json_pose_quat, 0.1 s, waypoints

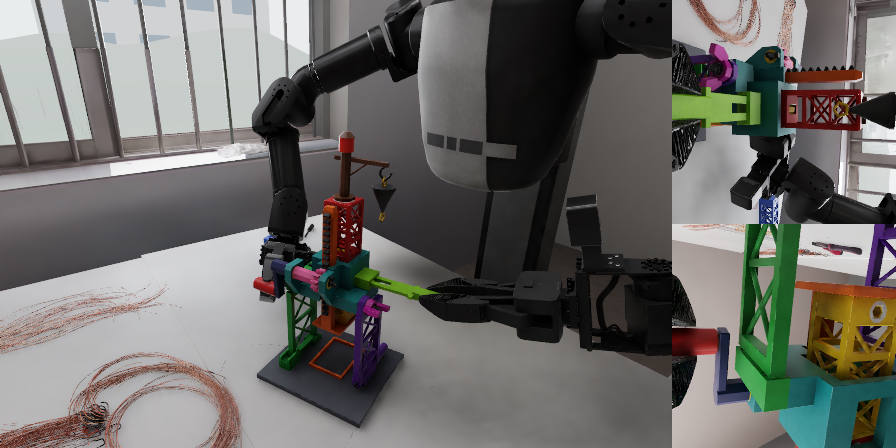R 461 -75 143, 59 77 22, -25 -8 96, 21. L 316 140 176, 36 -90 -24, -93 -37 -1, 18. Camera 712 435 479, -57 -73 -38, -79 61 1
{"right": {"position": [0.461, -0.075, 0.143], "rotation": [0.307, 0.155, 0.603, 0.719], "gripper": 0.021}, "left": {"position": [0.316, 0.140, 0.176], "rotation": [0.345, 0.650, -0.445, 0.511], "gripper": 0.018}}

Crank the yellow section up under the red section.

{"right": {"position": [0.444, -0.080, 0.148], "rotation": [0.305, 0.158, 0.601, 0.722], "gripper": 0.006}, "left": {"position": [0.316, 0.140, 0.177], "rotation": [0.342, 0.656, -0.442, 0.507], "gripper": 0.003}}
